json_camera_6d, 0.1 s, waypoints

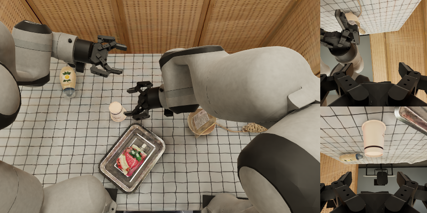R -123 -16 782, -88 12 45, -7 92 -38, 84. L -130 -164 721, 96 17 21, 10 -95 30, 85. Camera 866, 1 -38 -93
{"right": {"position": [-0.123, -0.016, 0.782], "rotation": [0.462, 0.370, 0.806, -0.072, 0.922, -0.381], "gripper": 0.084}, "left": {"position": [-0.130, -0.164, 0.721], "rotation": [-0.246, 0.272, 0.930, 0.102, -0.947, 0.304], "gripper": 0.085}}

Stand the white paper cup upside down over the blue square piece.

{"right": {"position": [-0.122, -0.016, 0.780], "rotation": [0.460, 0.368, 0.808, -0.067, 0.922, -0.382], "gripper": 0.085}, "left": {"position": [-0.129, -0.164, 0.721], "rotation": [-0.243, 0.278, 0.929, 0.104, -0.945, 0.310], "gripper": 0.085}}
